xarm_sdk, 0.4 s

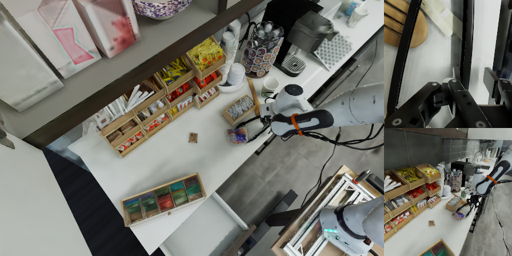R 496 -110 26, -3 0 -100, -100 -2 3, 36. Camera 390 517 1037, 33 -29 -90, -65 -76 0
arm.set_servo_cartesian([496.0, -109.6, 25.9, 178.5, 0.3, -89.1])
arm.set_gripper_position(344)

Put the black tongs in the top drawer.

arm.set_servo_cartesian([503.2, -111.0, 19.1, 179.8, 0.2, -89.6])
arm.set_gripper_position(0)
